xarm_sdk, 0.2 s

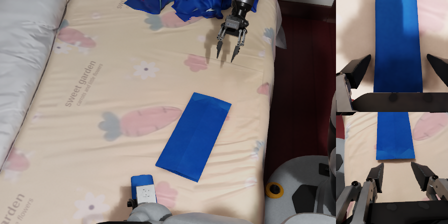R 434 -212 142, 4 71 -71, 100 -5 0, 50. L 476 400 20, 21 -37 -91, -88 -48 -1, 96. Camera 275 777 1005, 23 -60 -76, -93 -36 0
right.set_servo_cartesian([434.3, -211.7, 142.1, 179.9, -45.0, 87.3])
right.set_gripper_position(436)
left.set_servo_cartesian([476.2, 400.0, 20.3, -179.6, -25.0, -61.7])
left.set_gripper_position(827)

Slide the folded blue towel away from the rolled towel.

right.set_servo_cartesian([434.2, -211.8, 141.9, 179.8, -45.0, 87.4])
right.set_gripper_position(430)
left.set_servo_cartesian([476.6, 401.0, 16.5, -179.6, -25.0, -61.7])
left.set_gripper_position(780)
